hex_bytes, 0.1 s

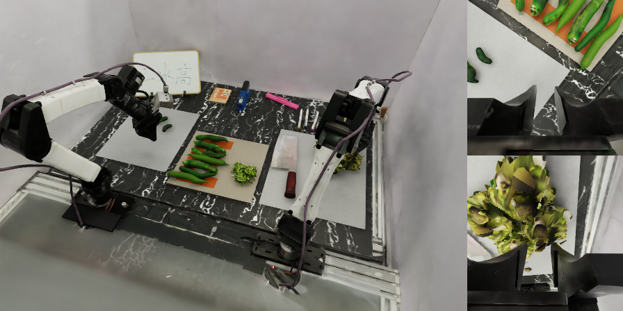R 392 749 740, 7 99 14, 89 0 -46, 39. L -276 699 773, 55 82 17, 30 0 -96, 28. Camera 829, -1 72 69, 100 1 0

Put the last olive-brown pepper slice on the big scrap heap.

7F67F87E28067FC7EA8A9800800800800800800AF2
